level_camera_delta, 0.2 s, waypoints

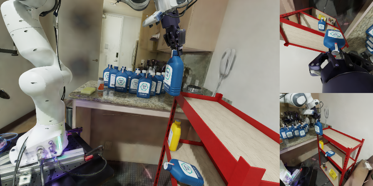R 166 -29 642, 46 88 12, -31 3 95, 37. Camera 342, 4 27 96, 99 -15 0

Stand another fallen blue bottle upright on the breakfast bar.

R480504537500485501463
